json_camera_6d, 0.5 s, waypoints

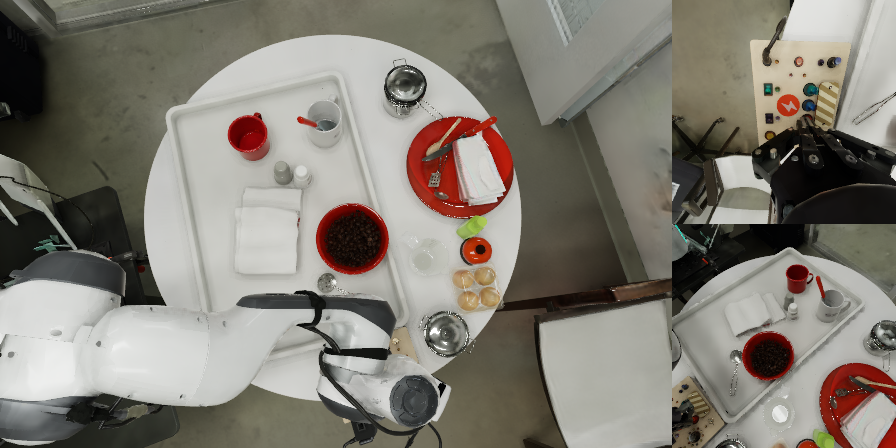R 109 301 935, 0 18 98, -33 -93 17, 0. Camera 1032, 0 -21 -98
{"arm": {"position": [0.109, 0.301, 0.935], "rotation": [-0.945, 0.323, -0.056, -0.328, -0.929, 0.174], "gripper": 0.000}}

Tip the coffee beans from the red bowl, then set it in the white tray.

{"arm": {"position": [0.107, 0.287, 0.892], "rotation": [-0.950, 0.305, -0.067, -0.313, -0.930, 0.194], "gripper": 0.000}}
